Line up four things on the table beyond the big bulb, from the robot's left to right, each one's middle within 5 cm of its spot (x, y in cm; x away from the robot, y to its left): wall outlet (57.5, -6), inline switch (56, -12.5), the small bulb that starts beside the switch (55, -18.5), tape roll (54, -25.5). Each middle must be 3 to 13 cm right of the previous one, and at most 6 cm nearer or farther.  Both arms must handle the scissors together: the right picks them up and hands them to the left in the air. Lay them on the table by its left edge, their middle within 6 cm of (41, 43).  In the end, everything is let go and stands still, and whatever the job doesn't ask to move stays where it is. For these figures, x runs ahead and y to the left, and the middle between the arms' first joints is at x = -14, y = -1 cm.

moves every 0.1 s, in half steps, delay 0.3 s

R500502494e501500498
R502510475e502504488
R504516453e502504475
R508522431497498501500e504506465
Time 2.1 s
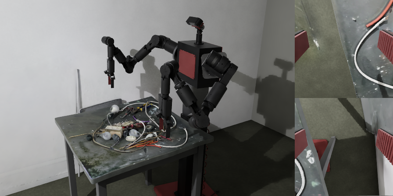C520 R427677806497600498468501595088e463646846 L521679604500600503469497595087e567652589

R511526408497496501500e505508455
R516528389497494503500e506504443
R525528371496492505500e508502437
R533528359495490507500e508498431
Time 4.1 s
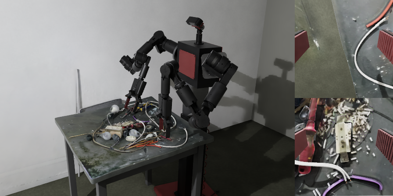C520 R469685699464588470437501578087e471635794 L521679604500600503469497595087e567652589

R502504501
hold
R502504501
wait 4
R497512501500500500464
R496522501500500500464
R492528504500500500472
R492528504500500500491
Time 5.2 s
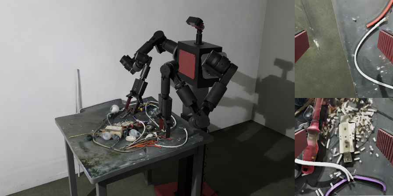C520 R469686699464588470437501578084e471635794 L521679604500600503469497595087e567652589

R492528504500500500506
R493528502
R493526502
R493522502
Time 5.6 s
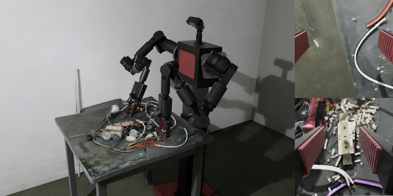C520 R468692699464588470437501578049e472637796 L521679604500600503469497595087e567652589

R495518502
R495516502
R496516501
R496516499
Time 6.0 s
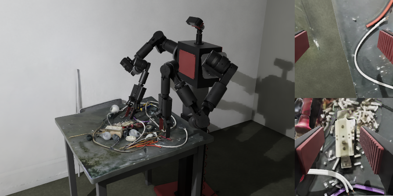C520 R467696699464588470437501578050e472639798 L521679604500600503469497595087e567652589

R498514499
R498512499
R498512499
R498510499
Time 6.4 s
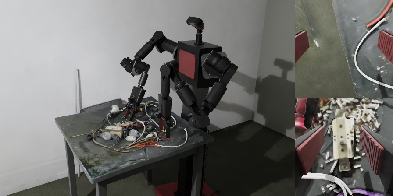C520 R466699699464588470437501578050e472640799 L521679604500600503469497595087e567652589

R497510501
R498508499
R498508499
R498508499
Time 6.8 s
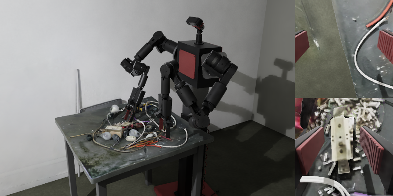C520 R465701699464588470437501578050e472641799 L521679604500600503469497595087e567652589

R499506502
R500506500
R498506499
R498504499
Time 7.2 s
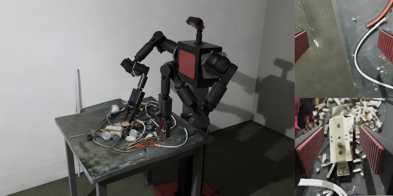C520 R464703699464588470438501578050e473641800 L521679604500600503469497595087e567652589

R498504499
R498504499
R500506500
R500506500
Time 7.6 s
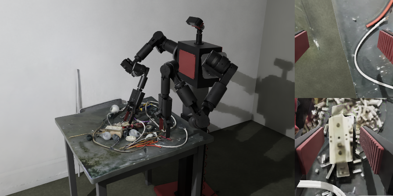C520 R464704699464588470437501578050e473641800 L521679604500600503469497595087e567652589

R500506500
R498504499
R498504499
hold
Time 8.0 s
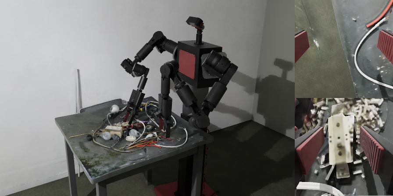C520 R464705699464588470437501578050e473642800 L521679604500600503469497595087e567652589

hold
hold
hold
hold
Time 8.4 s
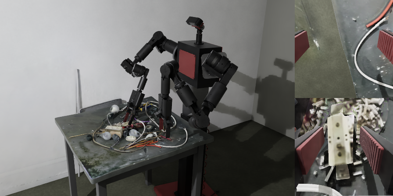C520 R464705699464588470437501578050e473642800 L521679604500600503469497595087e567652589

R500502500500502500494
R500500500500502500494
R502500501500500500488
R500500500500500500488
R500500500500500500488
R500500500500500500488
R500500500500500500494
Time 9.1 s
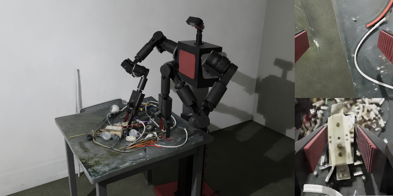C520 R464706698463588470438501578039e473642800 L521679604500600503469497595087e567652589

R500500500500500500494
R496488499500500500494
R495476496500500500504
R495472496
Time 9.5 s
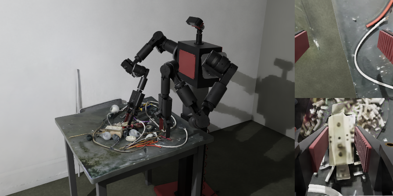C520 R464706698463588470438501578035e473642800 L521679604500600503469497595087e567652589

R497472497
R499472497
R501470498
R500470500
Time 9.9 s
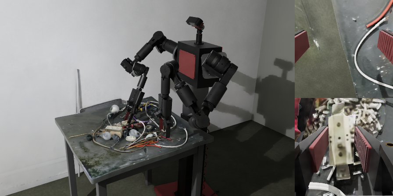C520 R463701698463588470438501578035e472640799 L521679604500600503469497595087e567652589

R500470500
R498470499
R499470497
R501470498
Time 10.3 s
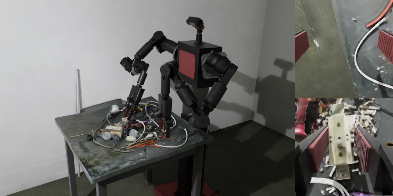C520 R464696698463588470438501578035e471638797 L521679604500600503469497595087e567652589

R501476498
R500480500
R500488500
R500496500
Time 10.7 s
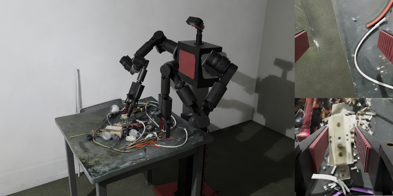C520 R464689698463588470438501578035e471636796 L521679604500600503469497595087e567652589

hold
hold
R489496490e502498494
R456484469497504503500e505496487
